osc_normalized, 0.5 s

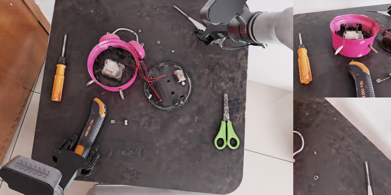R 478 -113 26, 36 37 -86, 76 -65 4, 27. L 197 164 29, 66 -28 -70, -38 -92 1, 45. Camera 144 11 840, 20 1 -98, 0 -100 -1

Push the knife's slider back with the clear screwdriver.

[-0.107, -0.105, 0.545, -0.001, -0.003, -0.006, 0.04, -0.346, 0.146, 0.387, -0.005, 0.000, 0.007, -0.41]
